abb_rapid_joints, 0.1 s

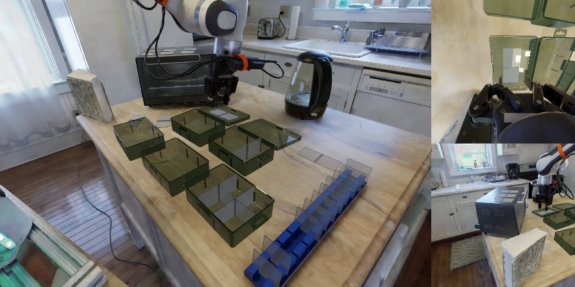R joints -21 44 8 -81 -1 114 -86, 663 -163 61, -14 12 -98, -94 28 17, 66. Camera 9 -560 384, 71 45 -54, 52 -85 -4
MoveAbsJ [-21.3,43.5,8.0,-80.7,-1.5,114.3,-86.4], vmax, fine, tool0;
g_MoveTo 65.9;

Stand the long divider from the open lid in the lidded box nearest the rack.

MoveAbsJ [-21.3,43.6,7.8,-83.0,-1.9,117.8,-86.4], vmax, fine, tool0;
